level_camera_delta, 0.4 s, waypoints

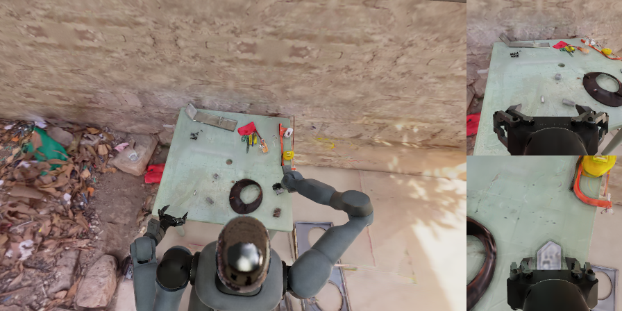R 308 1415 604, -4 97 26, 99 0 15, 65. L -256 1248 417, 32 56 76, 93 -3 -37, 103. Camera 1430, 2 86 51, 100 -2 0

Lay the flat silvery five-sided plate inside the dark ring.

R500501499500501500459
